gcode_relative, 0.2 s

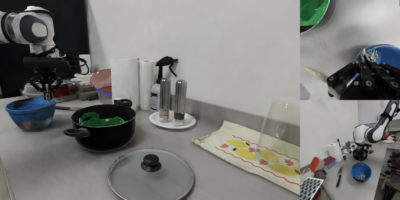R 463 232 143, -3 1 -100, -95 32 3, 6. Camera 239 -596 368, 68 68 -29, 71 -70 2

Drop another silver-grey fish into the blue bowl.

G91 G1 X-11.3 Y24.7 Z-7.6 A-0.2 B-0.1 C-1.5 S0.0
